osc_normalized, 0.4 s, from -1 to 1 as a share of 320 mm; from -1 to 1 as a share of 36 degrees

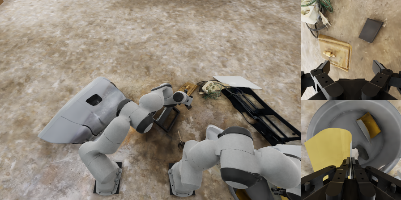R -113 -755 225, 20 2 -98, 1 100 3, 3. L 593 -319 108, 53 -32 -79, -67 42 -62, 85. Camera -167 -16 1246, 54 -1 -84, 2 -100 2

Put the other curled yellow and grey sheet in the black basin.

[0.000, -0.001, -0.184, 0.000, -0.003, 0.002, 0.99, 0.000, 0.000, 0.000, 0.000, 0.000, 0.000, -0.99]
